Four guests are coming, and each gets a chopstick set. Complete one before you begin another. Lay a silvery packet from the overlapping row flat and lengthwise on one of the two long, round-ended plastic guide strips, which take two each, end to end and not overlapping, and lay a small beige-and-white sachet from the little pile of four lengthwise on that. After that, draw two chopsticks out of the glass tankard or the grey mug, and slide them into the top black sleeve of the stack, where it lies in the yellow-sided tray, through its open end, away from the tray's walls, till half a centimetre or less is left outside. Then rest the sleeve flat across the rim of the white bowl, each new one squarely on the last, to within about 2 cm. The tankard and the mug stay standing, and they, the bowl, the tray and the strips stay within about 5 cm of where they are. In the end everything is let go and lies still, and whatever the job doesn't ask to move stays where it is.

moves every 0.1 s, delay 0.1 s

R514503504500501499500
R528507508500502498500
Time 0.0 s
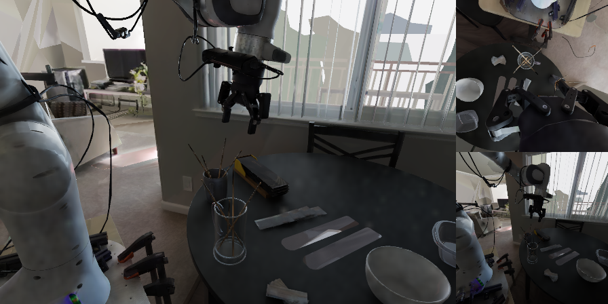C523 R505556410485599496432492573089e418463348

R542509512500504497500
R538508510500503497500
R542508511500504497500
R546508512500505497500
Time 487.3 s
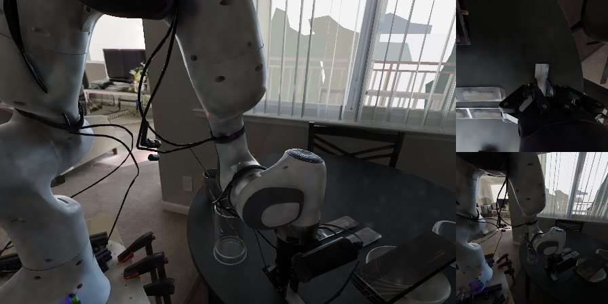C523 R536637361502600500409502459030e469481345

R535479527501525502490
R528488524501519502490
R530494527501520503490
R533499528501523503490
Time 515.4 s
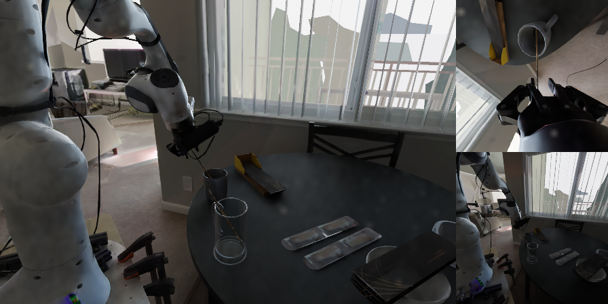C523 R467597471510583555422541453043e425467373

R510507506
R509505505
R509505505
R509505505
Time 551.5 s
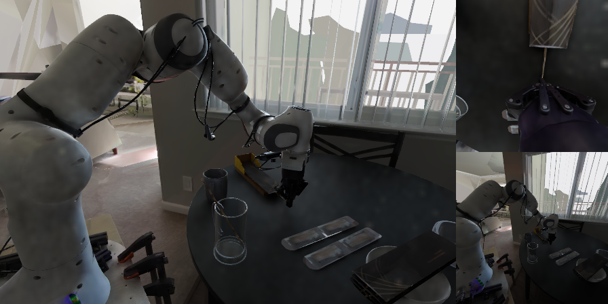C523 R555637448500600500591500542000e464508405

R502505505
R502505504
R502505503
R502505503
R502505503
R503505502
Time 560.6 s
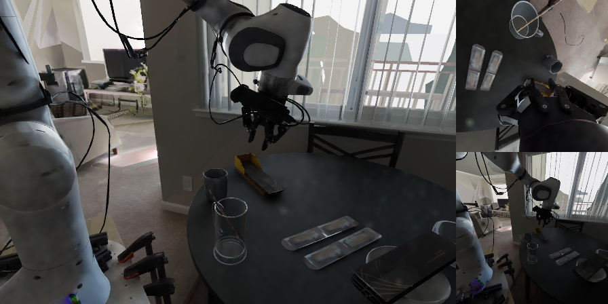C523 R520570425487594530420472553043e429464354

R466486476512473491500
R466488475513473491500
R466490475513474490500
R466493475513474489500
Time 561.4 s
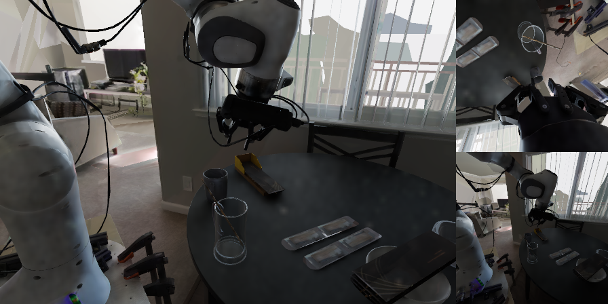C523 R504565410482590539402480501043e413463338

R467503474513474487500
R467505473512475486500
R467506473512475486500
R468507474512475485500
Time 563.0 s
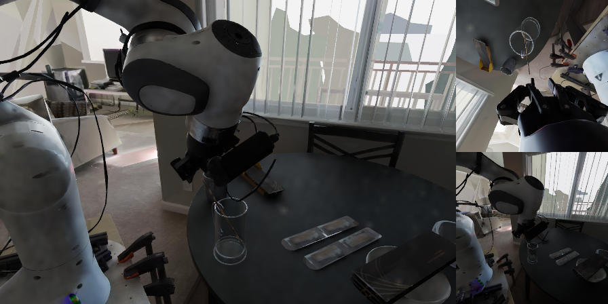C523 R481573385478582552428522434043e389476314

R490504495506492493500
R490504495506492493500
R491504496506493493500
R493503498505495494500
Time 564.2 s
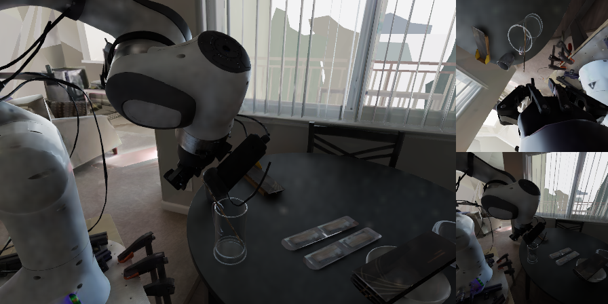C523 R477575383478581555438531428043e385479312

R502500501
R502501501
R502501501
R502501501
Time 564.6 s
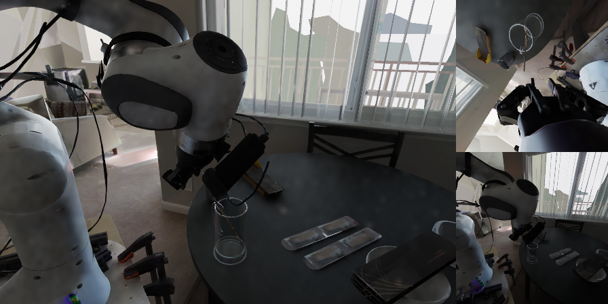C523 R477575383479580556438533429043e384480311

R502501501
hold
hold
hold
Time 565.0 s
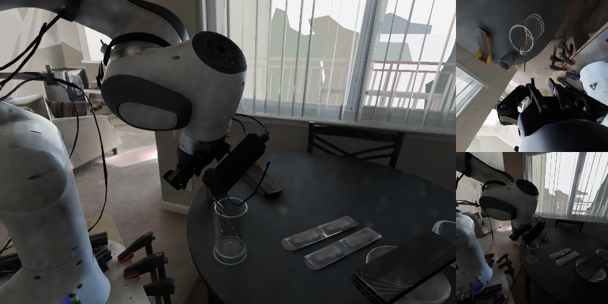C523 R477575383479580556438533429043e384480311

hold
R511503511
R521507522500501500500
R528509531500502501500
R527520531
R524526525499501502500
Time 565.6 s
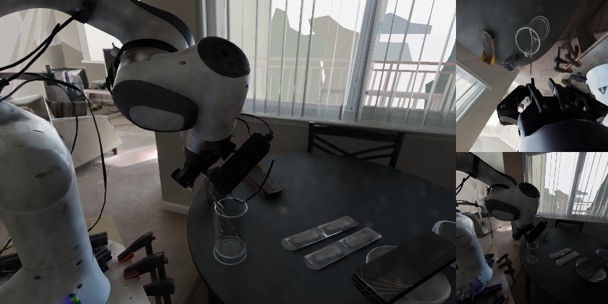C523 R481577388482580557437535431043e390477312

R521529518
R517527513498501502500
R513522510
R510517509
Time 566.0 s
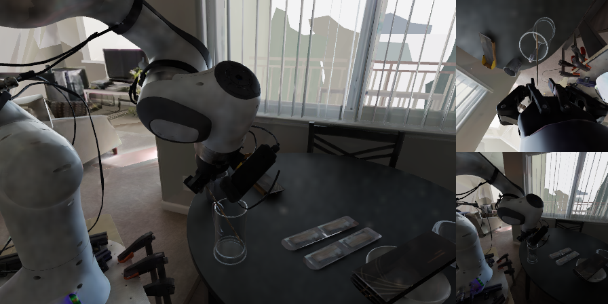C523 R486585394482580557435533432043e404471315

R508513508
R506510508
R506508508
R505507508
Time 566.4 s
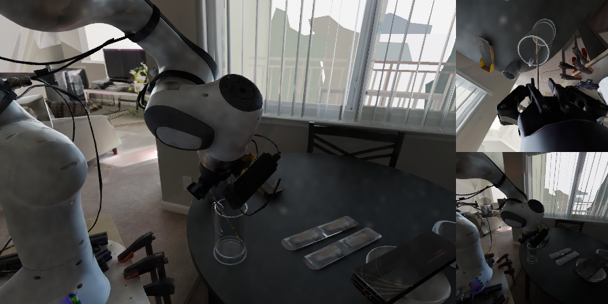C523 R487590396482581556434532432043e410469318

R505507507
R505507507
R505504506
R505501505e511500499
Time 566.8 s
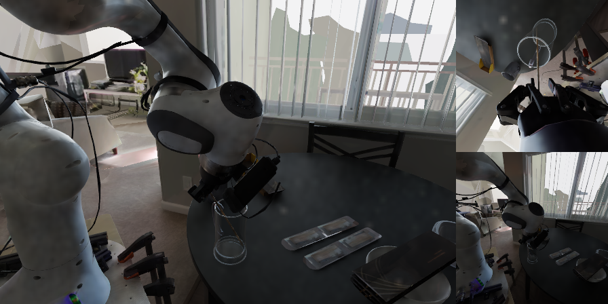C523 R487593397482581556434532432043e413468320

R505499505e508501497
R505497504
R504497503
R504497503
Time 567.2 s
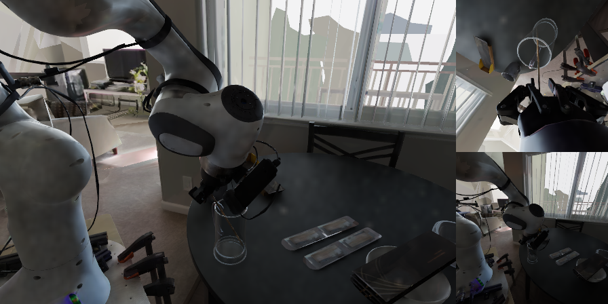C523 R487593397482581556434532432043e415468320

R503497502
R501498501
hold
hold
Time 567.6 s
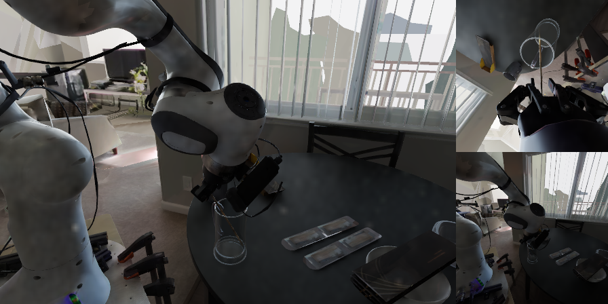C523 R488593398482581556435533432043e416468320

hold
hold
hold
hold
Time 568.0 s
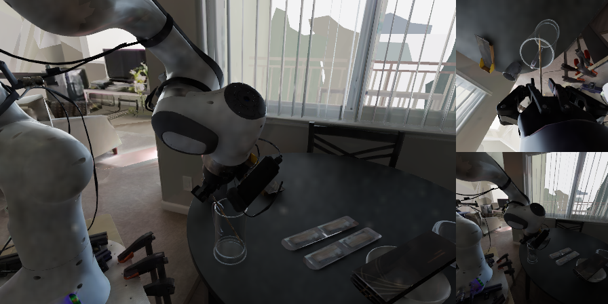C523 R488593398482581556435533431043e416468320

R499500501501500501460
R498500501501500501460
R499499501500500500461
R499499501500500500471
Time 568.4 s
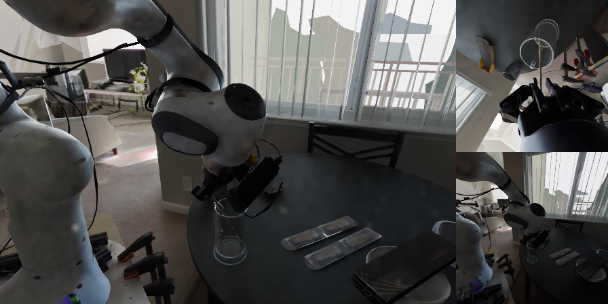C523 R488593398482581556435533432025e416468319

R499499501500500500480
R499499501500500500489
hold
hold
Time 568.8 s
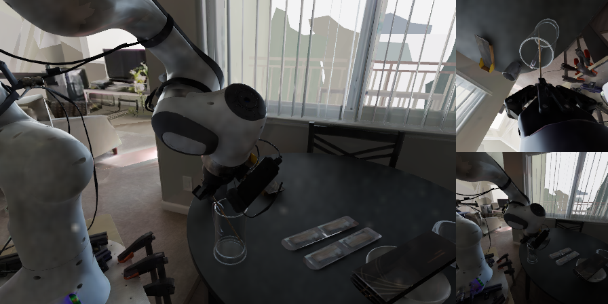C523 R488593398481581556435533432005e416468319

R494487501
R489475501
R479454501
R472438501
R467427500503501499496
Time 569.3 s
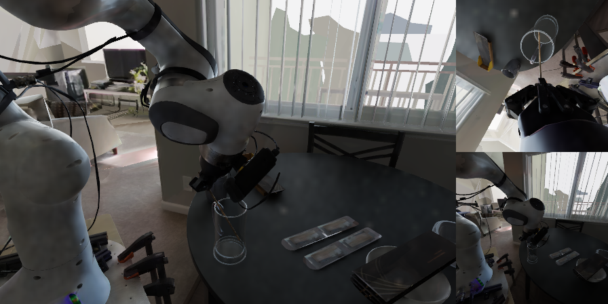C523 R485586399479582554435530430005e409470317

R465423499503502498496
R463424498503502497496
R463425498502503497496
R474436500500507500496
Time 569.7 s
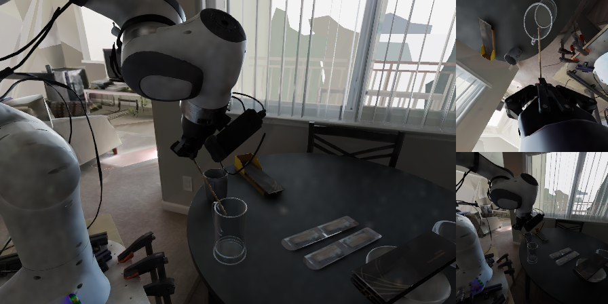C523 R475564399478581555436531430005e389480308

R486445502499511504496
R505464506497516509496
R519478511496519513496
R530489515496521516496
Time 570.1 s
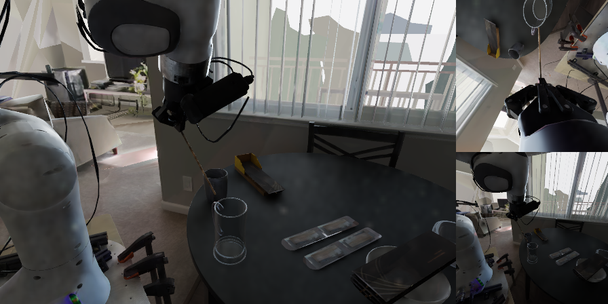C523 R471548400482581556427528437005e379488304

R536496517495522518496
R542500518495522518496
R546502519495523517496
R548503520495523517496
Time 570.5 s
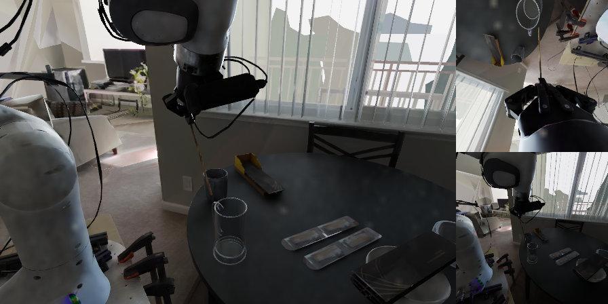C523 R478546403481581556413512453005e385480310

R548503520494524517496
R548504520494524516496
R549505519495523516496
R548507518495523516496
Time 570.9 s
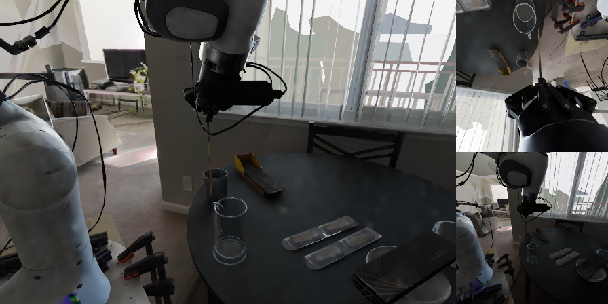C523 R488546407480581555404494474005e395472319

R549510517495524516496
R549512516495524516496
R549515515495524516496
R548517513495524516496
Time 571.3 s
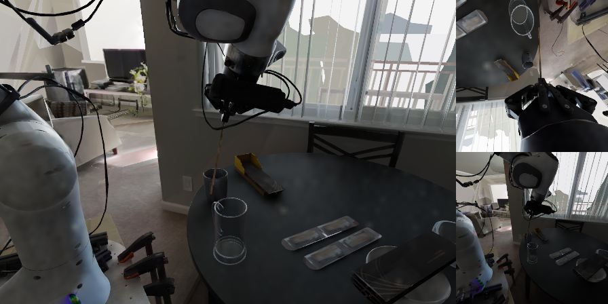C523 R498547411479581555403477496005e405466329

R548519511495524515496
R548521510494524515496
R547523509494524515496
R547525508495525515496
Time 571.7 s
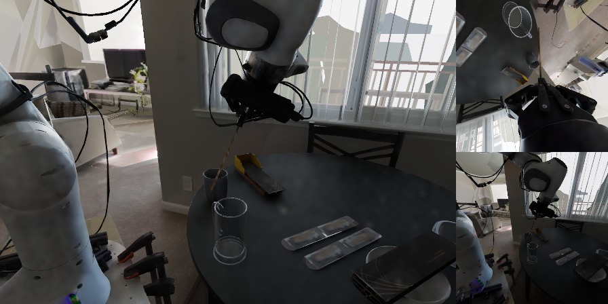C523 R508551414478581555409462519005e415463337

R546526507495525515496
R546528506495525515496
R545529505495525516496
R544530504495525515496
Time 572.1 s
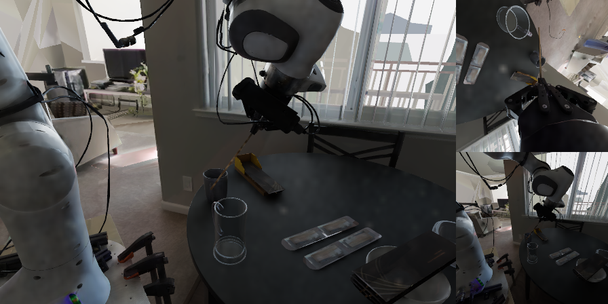C523 R518557416478581554423451541005e425463345

R543531503495524515496
R542532502495524515496
R542533502494524515496
R541534501494525515496
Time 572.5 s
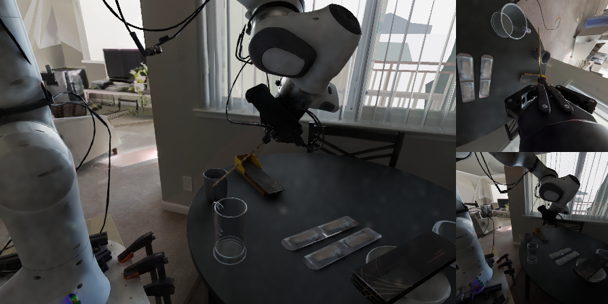C523 R526565417477581554443443559005e434464352

R541534501494525515496
R540535500495525515496
R539536499495524515496
R538537498494524515496
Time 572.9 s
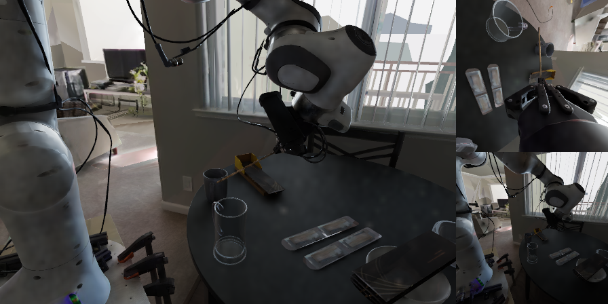C523 R534572417477581554467441574005e443467359

R537537498494524516496
R536537498494525516496
R536537498494524516496
R535537497495524516496
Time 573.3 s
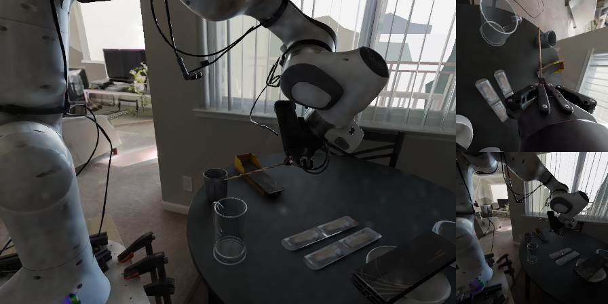C523 R542581417477581554494444582005e452472365

R534538497495524516496
R533538497495524516496
R532538497495524517496
R532538497495524517496
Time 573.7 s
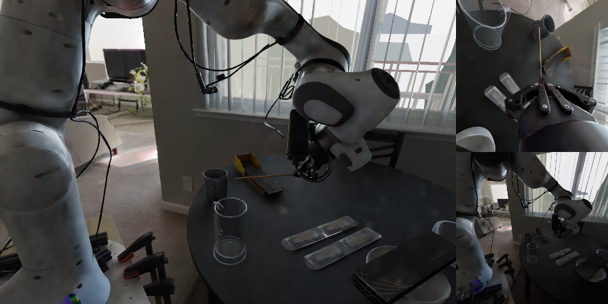C523 R549590417477581554521450584005e460478370

R532538497495524517496
R532539497495524516496
R532539497494524516496
R531539497494524516496
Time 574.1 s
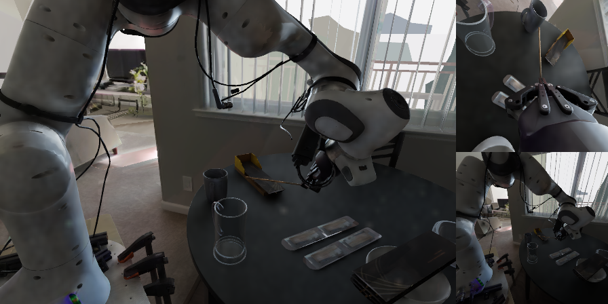C523 R556599417477581554547461579005e467485374

R531539497495524517496e534538506
R531540498495524517496e533539504
R531540498495524517496
R529541500495524516496
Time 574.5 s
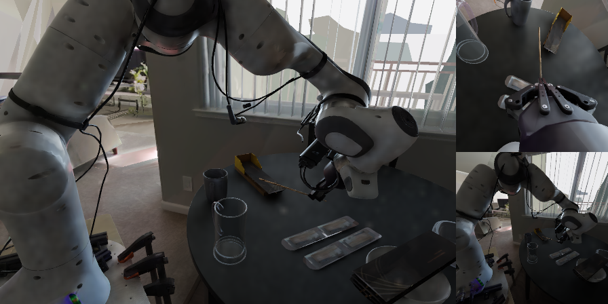C523 R562608416476581553569476568005e474493377

R527541501496523516496
R521533502498517512496
R518531504498515511496
R515528504498515510496
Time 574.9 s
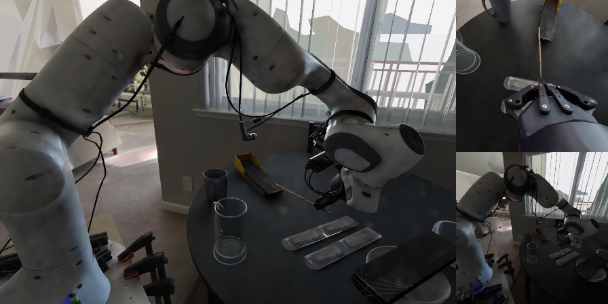C523 R568617416475582552583490554005e480501379

R514525505499514509496
R512523504499512508496
R509521504500509505496
R506519504501506503496
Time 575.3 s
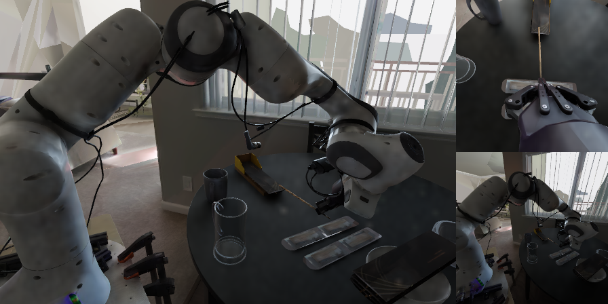C523 R570622418475582552589499545005e483506380

R505517504502504502496
R504517504502504501496
R504517504502503501496
R505516503502503500496
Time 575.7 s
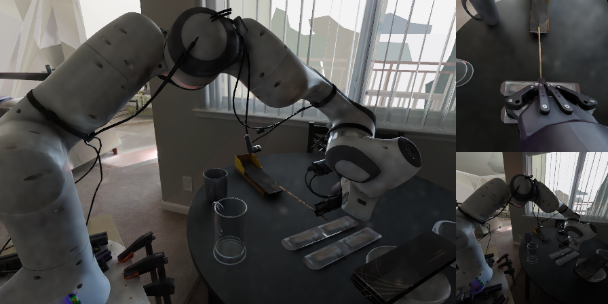C523 R569625420474581552590500544005e483508381

R506514502502503500496
R507513500501503500496
R507511499501503500496
R507511499501503500496
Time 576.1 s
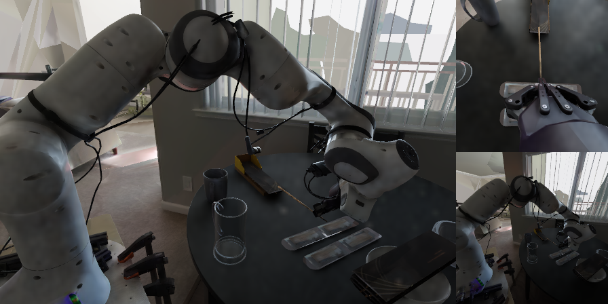C523 R569626420474581553590501544005e484509381

R507511499501503500496
R506511498501503500496
R506510498501503500496
R505507498
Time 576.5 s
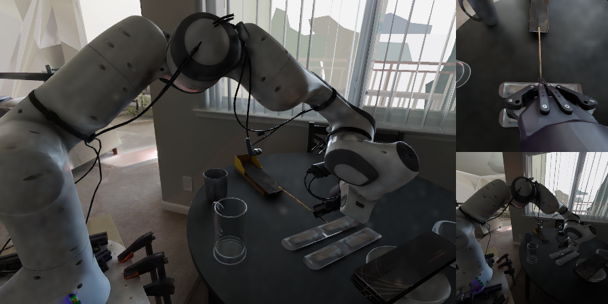C523 R569627420474581553590501543005e484510381

R504504499
R503500501
R501498502
R500498501
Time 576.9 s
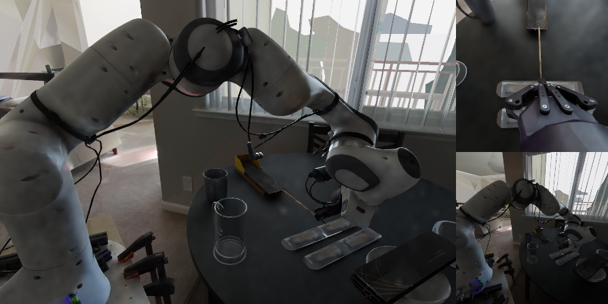C523 R571629420475580554591501541005e485511380

hold
R498499500
R498499499
R498499499
R498499499
R498499499
R498499500
R498499500
R498499499
R498499499
R498499500
R498499500
R498499499
R498504500
R499507500
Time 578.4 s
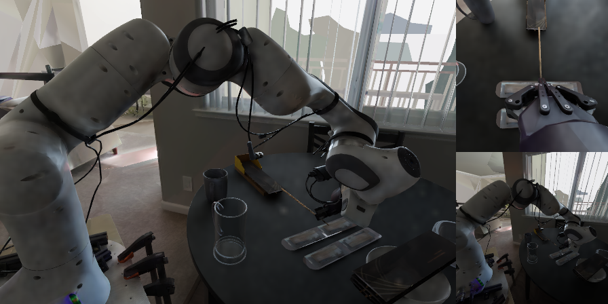C523 R571629420475580554591501541005e485511380

R499510501
R501511501
R500512504
R500512506
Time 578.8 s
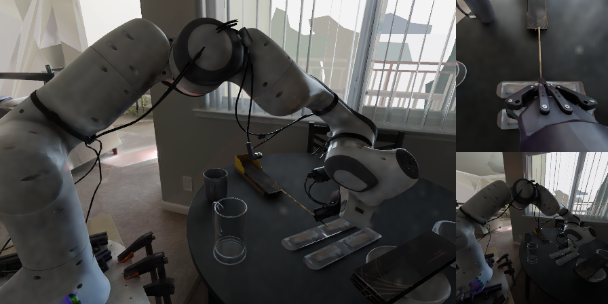C523 R570630420475580554591501541005e485511381

R501511507
R501510507
R502508505
R503508503
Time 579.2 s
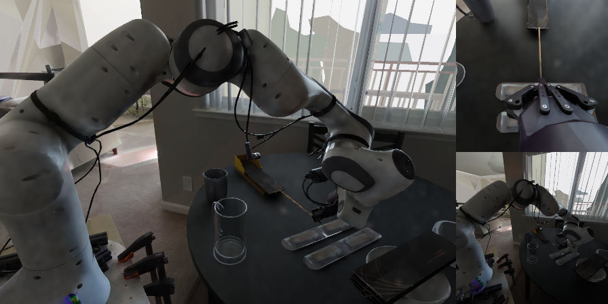C523 R569631421475580554591501541005e485512381

R503507502
R503507502
R503507502
R503506502
R503505501
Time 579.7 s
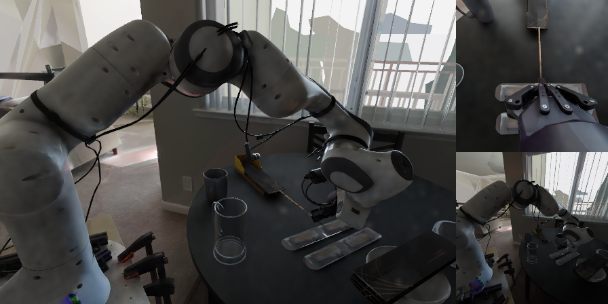C523 R569632422475580554591501541005e485512381

R504502501
R504500501
R503499501
R502499500
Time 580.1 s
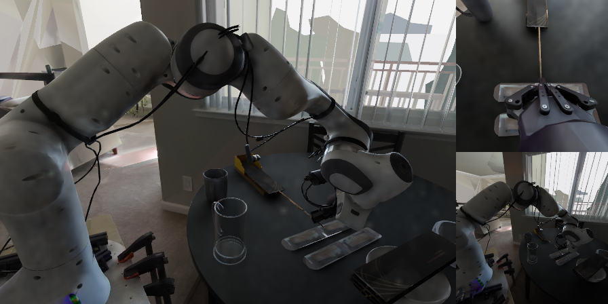C523 R569633422475580554591501541005e485513382

hold
hold
hold
hold
R499500500
R499501501
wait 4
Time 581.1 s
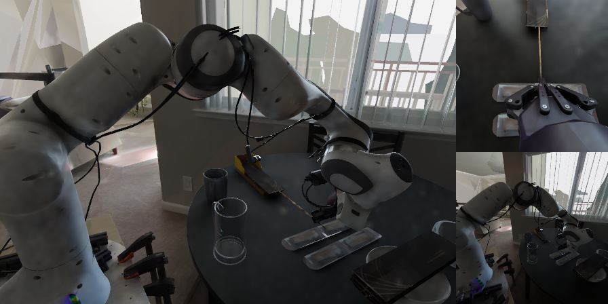C523 R570633422475580554591500541005e486514382

hold
R499501501
R499502502
R499501502
R499501502
R499500502
R499500502
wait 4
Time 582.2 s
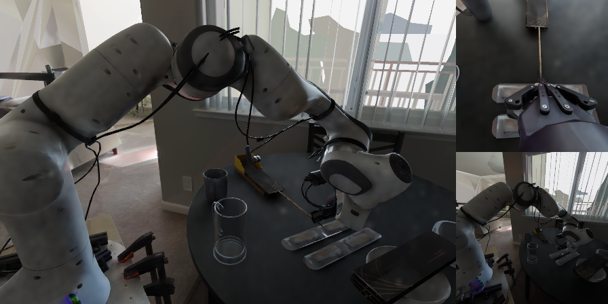C523 R569634423475580554591501541005e486514382

hold
hold
R499501501
R499501502
R499501502
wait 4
R501502497
R502502495
R502501496
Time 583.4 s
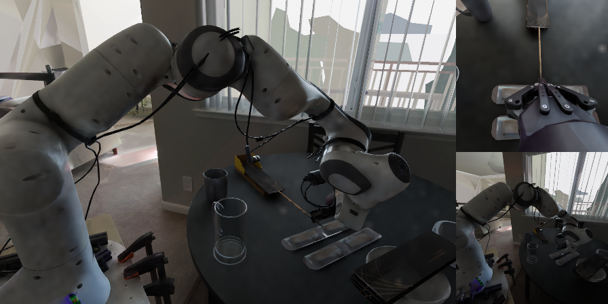C523 R569634424475580554591501541005e486514382

R502501496
R502500496
R502500496
R502500496
R502500496
R502500497
R501500498
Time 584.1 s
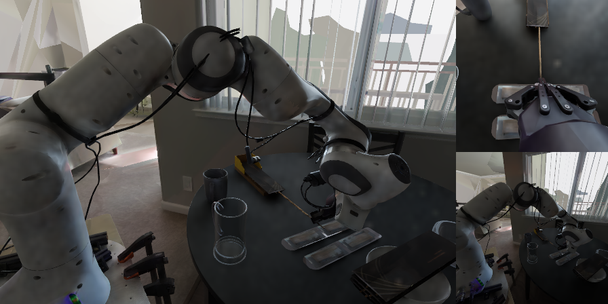C523 R569634423475580554591501541005e486514382

R501500499
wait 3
R500499501
R499499502
R499499502
R499500502
R499500502
R499500502
R499500502
R498500502
R498500502
R498500501
hold
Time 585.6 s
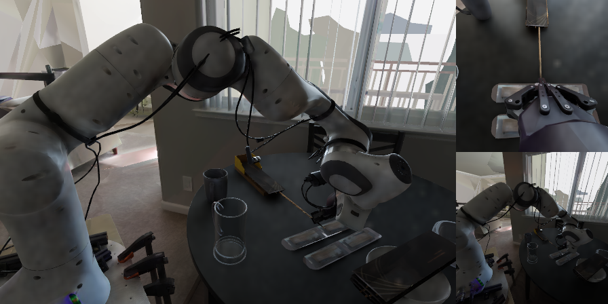C523 R570634423475580554591500541005e486514382

hold
hold
hold
R499500501
R499500502
R499500501
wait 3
R499500501
R498501502
R498501502
R499501502
hold
